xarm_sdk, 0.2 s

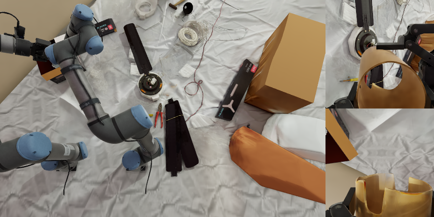R 528 64 521, -17 61 -77, -97 -26 0, 77. L 519 88 561, 19 -74 -65, 16 -63 76, 68. Camera -15 -449 1318, 30 0 -95, -1 -100 0
right.set_servo_cartesian([528.5, 63.9, 521.5, 180.0, 39.3, -75.0])
right.set_gripper_position(752)
left.set_servo_cartesian([519.1, 88.5, 560.7, 130.4, -0.1, 14.6])
left.set_gripper_position(658)

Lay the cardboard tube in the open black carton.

right.set_servo_cartesian([526.7, 66.0, 522.7, 179.9, 39.6, -74.9])
right.set_gripper_position(410)
left.set_servo_cartesian([519.0, 88.6, 561.0, 130.4, -0.1, 14.6])
left.set_gripper_position(267)
